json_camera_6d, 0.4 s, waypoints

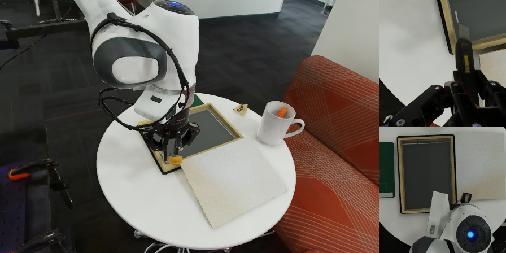R -49 69 599, -8 75 66, 96 -12 25, 25. Camera 551, 9 -74 -67
{"arm": {"position": [-0.049, 0.069, 0.599], "rotation": [-0.267, -0.656, 0.706, 0.960, -0.118, 0.254], "gripper": 0.025}}

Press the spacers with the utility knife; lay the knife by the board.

{"arm": {"position": [-0.042, 0.073, 0.589], "rotation": [-0.197, -0.670, 0.716, 0.976, -0.065, 0.209], "gripper": 0.001}}
